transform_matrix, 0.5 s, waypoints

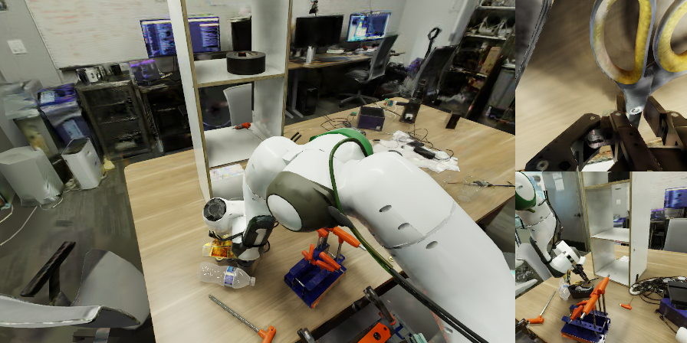R 662 184 22, 36 -20 -91, 50 86 1, 20. Camera 28 368 832, 73 -36 -59, -44 -90 0
matrix: -0.784 0.505 0.361 0.662 0.463 0.863 -0.202 0.184 -0.413 0.009 -0.911 0.022; gripper: 0.020

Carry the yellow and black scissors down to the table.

matrix: -0.787 0.503 0.357 0.659 0.459 0.864 -0.206 0.183 -0.412 0.002 -0.911 0.022; gripper: 0.000
